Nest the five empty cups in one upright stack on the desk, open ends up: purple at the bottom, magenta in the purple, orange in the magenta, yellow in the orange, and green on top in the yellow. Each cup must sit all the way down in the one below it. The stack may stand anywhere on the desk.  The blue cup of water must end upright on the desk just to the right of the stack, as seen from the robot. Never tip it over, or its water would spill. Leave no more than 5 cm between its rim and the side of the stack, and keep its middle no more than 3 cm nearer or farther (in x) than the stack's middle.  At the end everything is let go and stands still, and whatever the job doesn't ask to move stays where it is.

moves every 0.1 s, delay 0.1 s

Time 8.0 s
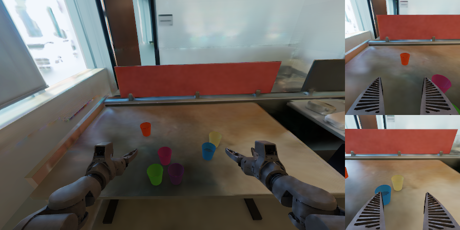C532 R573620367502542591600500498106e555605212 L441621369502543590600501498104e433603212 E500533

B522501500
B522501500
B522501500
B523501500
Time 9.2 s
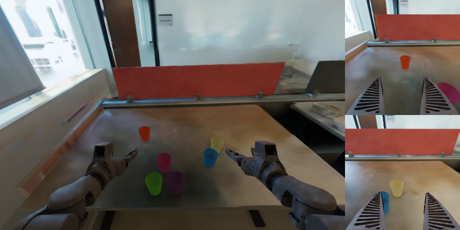C531 R574618367501542591600500499106e557603212 L442619367501543590600501499104e435601210 E500533

hold
R490500505500498501500e502501503
R460500518501491503500e505505514
R422500531502482505500e510509528
R391498537503475505500e515511541
R375499534503471503500e519510552
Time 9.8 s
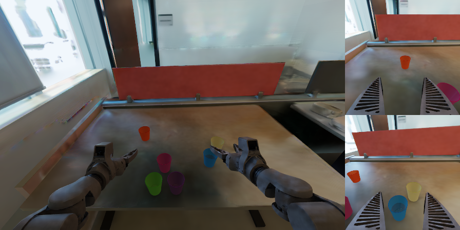C531 R551618375483540590598506516106e560605220 L442619367501543590600501499104e435601210 E500533

R373504524501468500500e522507561
R387512512500469496500e524502564
R410522504499472493500e525497563
R436531500497476491500e524492558
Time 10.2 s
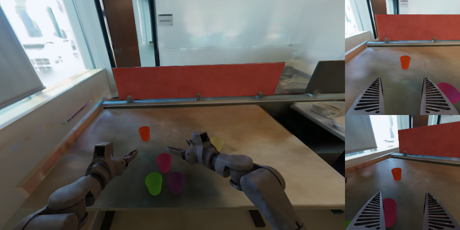C531 R499624380445541573582506558106e568607241 L442619367501543590600501499104e435601210 E500533

R463532500497482490500e521490550
R483527502498487491500e517489538
R496517504499493494500e511492524
R501506504500498497500e505496511
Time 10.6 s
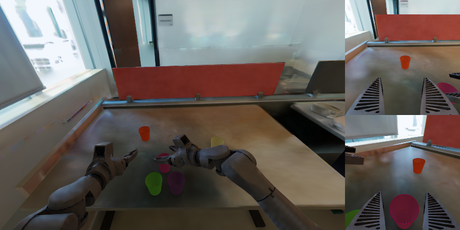C531 R483636379435552556566501575106e575604258 L442619367501543590600501499104e435601210 E500533

R501501502
hold
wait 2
R501505498
R501509497
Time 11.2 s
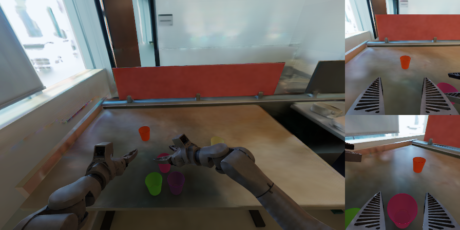C531 R483637379435552555565500576106e577603260 L442619367501543590600501499104e435601210 E500533

R501512497
R501513498
R502513499
R502514500
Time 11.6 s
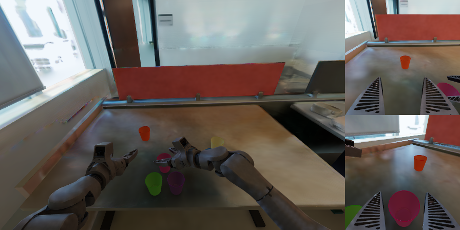C531 R483641378435552555565500576106e577604259 L442619367501543590600501499104e435601210 E500533

R502514500500500499494
R502513500500500500494
R502510500500500500490
R502508499500500499493
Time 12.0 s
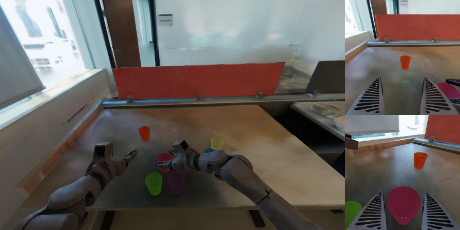C531 R483645379435552555565501576098e577604258 L442619367501543590600501499104e435601210 E500533

R501505499500500499488
R501503500500500500488
R501502500500500500488
R501502499500500499488
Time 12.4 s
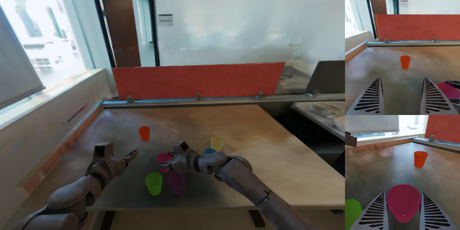C531 R483646379435552555565501576085e577604258 L442619367501543590600501499104e435601210 E500533

R501502499500500499488
R501502499500500499494
R501502499500500500494
R501496499500500500494
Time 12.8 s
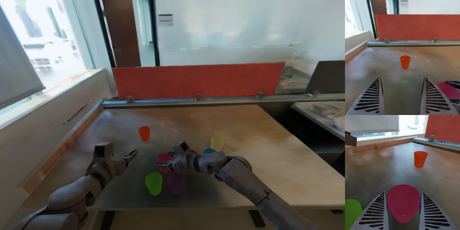C531 R483646379435552555565500576085e577604258 L442619367501543590600501499104e435601210 E500533

R501491499500500500504
R501477501
R501465503
R500456503
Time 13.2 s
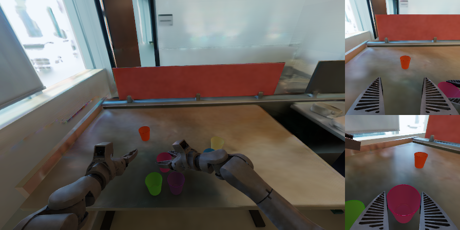C531 R484642378435553555565500576085e577604258 L442619367501543590600501499104e435601210 E500533

R500452503
R500455503
R499460503
R499475503
